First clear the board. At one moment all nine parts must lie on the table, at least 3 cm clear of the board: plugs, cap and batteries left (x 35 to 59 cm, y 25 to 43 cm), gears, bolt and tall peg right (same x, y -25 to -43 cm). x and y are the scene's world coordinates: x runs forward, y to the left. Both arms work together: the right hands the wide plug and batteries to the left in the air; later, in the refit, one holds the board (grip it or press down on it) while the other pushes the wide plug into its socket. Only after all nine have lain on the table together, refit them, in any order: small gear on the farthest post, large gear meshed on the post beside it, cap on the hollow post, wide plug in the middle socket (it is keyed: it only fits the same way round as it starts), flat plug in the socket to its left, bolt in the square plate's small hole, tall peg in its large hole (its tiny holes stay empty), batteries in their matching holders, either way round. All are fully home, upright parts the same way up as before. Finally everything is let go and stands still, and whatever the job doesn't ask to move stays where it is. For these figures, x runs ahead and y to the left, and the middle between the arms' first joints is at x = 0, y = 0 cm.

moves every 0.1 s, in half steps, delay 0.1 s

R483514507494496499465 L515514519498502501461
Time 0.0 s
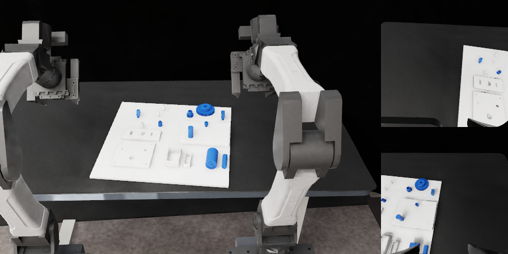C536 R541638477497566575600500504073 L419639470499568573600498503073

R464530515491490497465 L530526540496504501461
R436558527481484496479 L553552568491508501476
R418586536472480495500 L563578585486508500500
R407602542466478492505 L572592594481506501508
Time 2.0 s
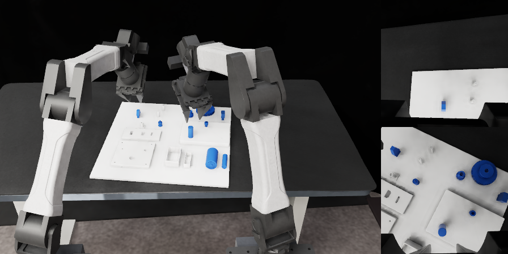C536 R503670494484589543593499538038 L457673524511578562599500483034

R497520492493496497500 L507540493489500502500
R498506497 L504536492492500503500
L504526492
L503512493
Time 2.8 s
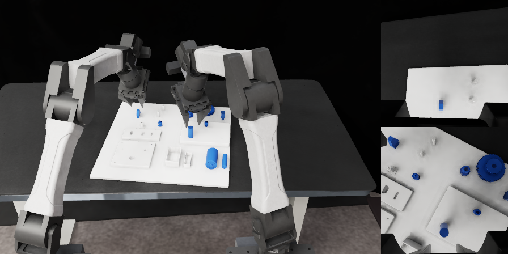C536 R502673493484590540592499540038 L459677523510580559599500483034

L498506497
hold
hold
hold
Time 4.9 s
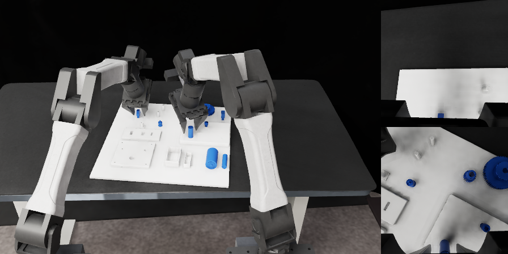C536 R500682497483590540592499540038 L459688528508580559599500486034

R505506497 L494500502
R505506497 L494500502
R505506497 L494500502
R505504497
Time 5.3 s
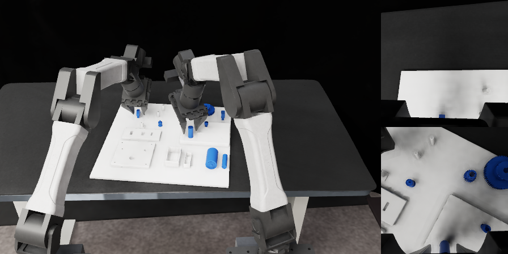C536 R500683497484590540592499540038 L459687528508580559599500486034

hold
hold
hold
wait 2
R501498502500502500462
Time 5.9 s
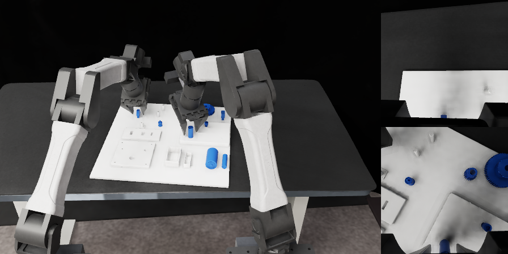C536 R500683497484590539592499540038 L458687529508580559599500487034

R501498502500502500462
R501498502500502500477
R501498502500502500487
R501498502500500500487
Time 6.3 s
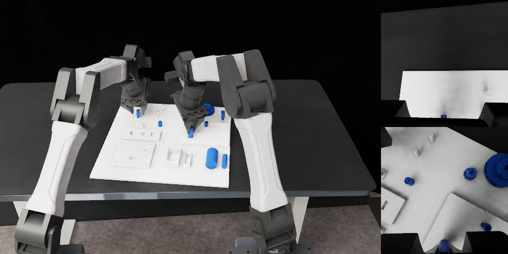C536 R501683497484590539592499539013 L458687529508580559599500487034

R501498502500500500487
R501482502504500502490 L506500498500502500466
R501466504507500503490 L509500499500502500466
R499458503509500503490 L508500497500502500481
R501448504511500505490 L508500497500502500494
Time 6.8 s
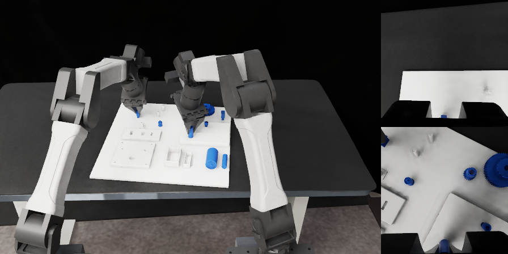C536 R501683497484590539592499539013 L458687529508580559599500487007

R501430504515500507490 L508500497500502500494
R499410506520500508490 L508502497498502501494
R507396503523502509490 L506462498506502498494
R514394500523504509490 L503422501512502497494
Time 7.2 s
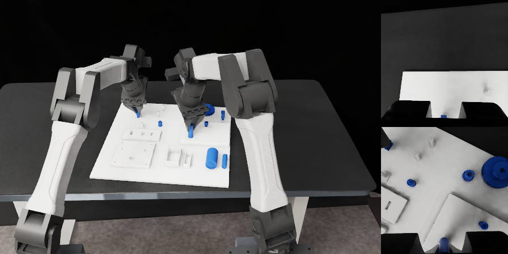C536 R501679497483589542592500539013 L458687529508580560599500487007

R549416493517512508490 L484400491515500497494
R579442487511520505490 L470376481517498496494
R621474485504530502490 L434388467515492497494
R642488488503538501490 L396416462512488497494
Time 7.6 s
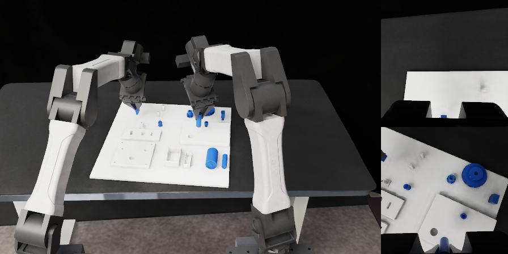C536 R510670497484586548595500532013 L457681527508578562599500487007

R644492487501538502490 L365456452504482499494
R635490488503536501490 L351488442498482501494
R635484488504534499490 L356498438496484501494
R641480486504536499490 L365494437497486502494
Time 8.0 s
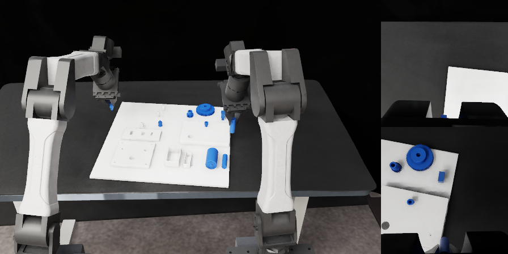C536 R535674494495588546600500509013 L435677522500577564600500500007

R645476486504538499490 L385486448500490500494
R645476486504536499490 L399482455500490500494
R622490484503530498490 L416490458502494499494
R602502486503524498490 L426500459503496501494
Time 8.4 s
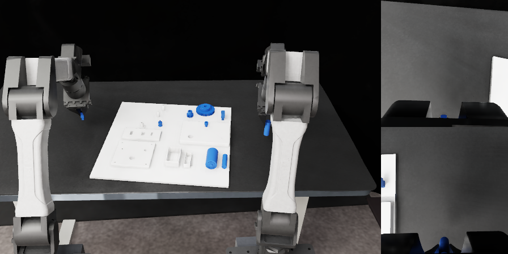C536 R561675493507589545599500484013 L414680515492579561599501512007

R562524492501512497490 L452516465500500500494
R534544496497504499490 L474526472
R511552495493498500490 L495520482499506498494
R501550494490496500490 L504522481496506498494
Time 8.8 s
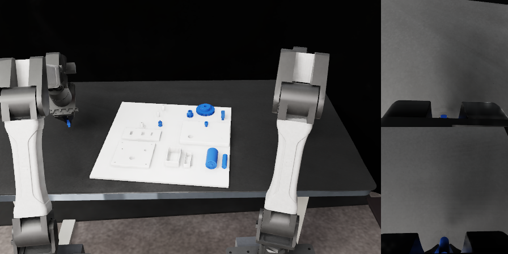C536 R573678492512588545597500474013 L405685512490578561599501516007

R499534496493496500490 L503522483493504497494
R500524500494496499490 L502528482493504497494
R500514500 L502528482493504497494
R500508500 L504526481493504497494
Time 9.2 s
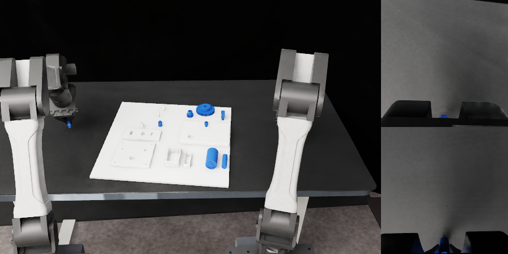C536 R573684491511591541596500474013 L405686513490578562599501515007

L503524479492504498494
L503524479492504498494
L503524479492504498494
L503522479493504497494
L502520482493504497494
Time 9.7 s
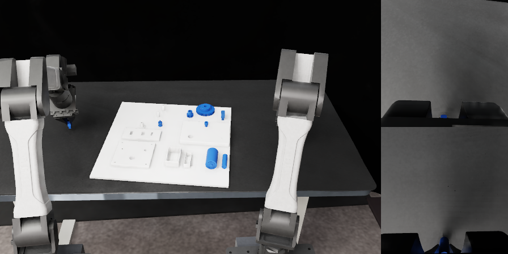C536 R573685491511591540597500474013 L405687512491579561599501515007

L501512487
hold
hold
hold
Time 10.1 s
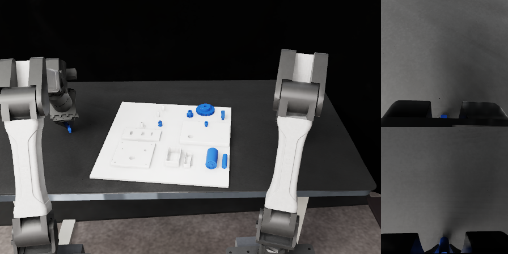C536 R573685491511591541597500475013 L405689510492580559599500513007

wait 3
R496500501500500500514 L503498501500500500514
R494500502500498500514 L506498501500500500514
R494500502501498502513 L506498501500500500513
L504498502
